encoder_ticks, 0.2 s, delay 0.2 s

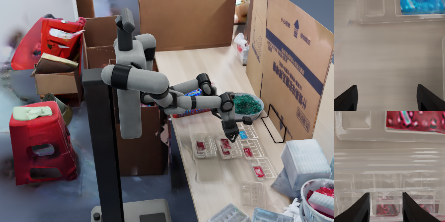R joints 8 -40 0 -81 -33 73 7, 533 3 74, 23 1 -97, -3 -100 -2, 28. L joints 12 -3 -6 -118 -23 82 -15, 514 165 113, 44 -1 -90, -5 -100 -1, 51. Torso joints 709. Base. Camera -23 -1448 1283, 13 82 -56, 99 -15 0
2135,1588,2051,1131,1677,2876,2133,28,2183,2013,1983,702,1792,2984,1874,51,709,0,0,2048

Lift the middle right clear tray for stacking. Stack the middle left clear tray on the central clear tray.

2138,1586,2055,1134,1671,2872,2139,26,2186,2016,1984,700,1796,2984,1871,52,709,0,0,2048
